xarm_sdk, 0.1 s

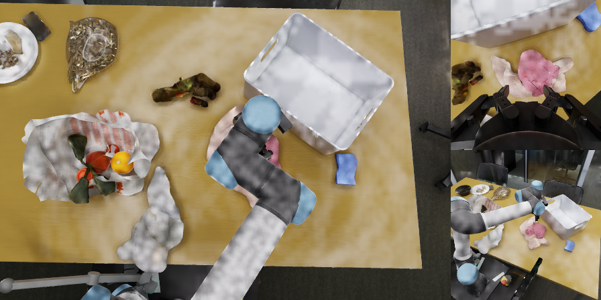R 604 -146 172, 0 0 -100, -70 -72 0, 80. Camera 420 -98 1050, 17 2 -99, 16 -99 1
arm.set_servo_cartesian([603.9, -146.1, 172.0, 179.8, 0.0, -44.2])
arm.set_gripper_position(796)

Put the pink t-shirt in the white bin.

arm.set_servo_cartesian([608.6, -162.8, 166.1, 179.8, -0.1, -38.6])
arm.set_gripper_position(798)
